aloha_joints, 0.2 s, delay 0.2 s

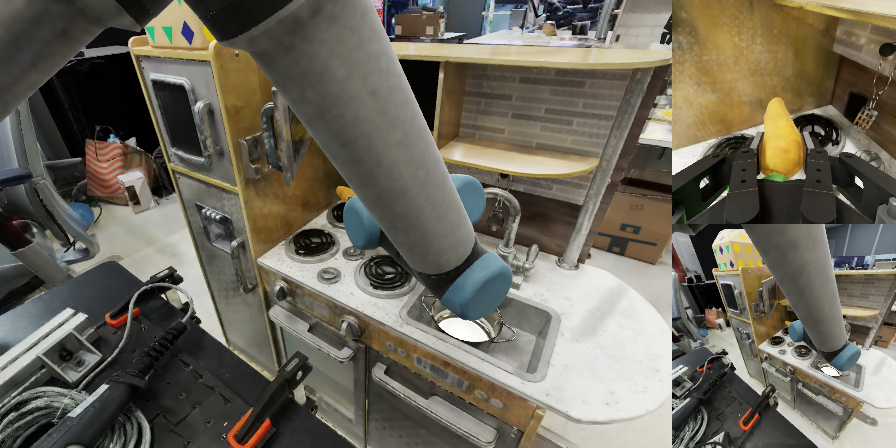R joints -203 -32 90 -145 -24 -94, 747 75 147, 33 85 -41, 93 -36 0, 32. Camera 212 -320 516, 63 56 -54, 64 -77 -4
[-3.540, -0.557, 1.576, -2.529, -0.424, -1.638, 0.38]

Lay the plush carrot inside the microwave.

[-3.519, -0.639, 1.712, -3.199, -0.307, -0.994, 0.00]
